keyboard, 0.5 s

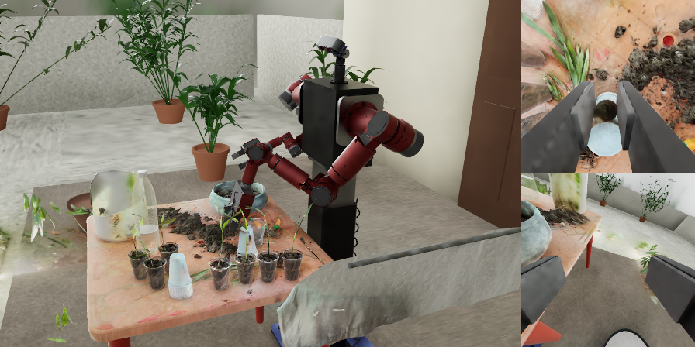R -111 743 2210, -88 36 -32, -43 -29 85, 78. L -98 749 1516, -30 95 -10, -21 4 98, 19. Camera 879, 0 34 94, 100 0 0

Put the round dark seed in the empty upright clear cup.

L> d84 r23 w82 i2 e14 l9 x19
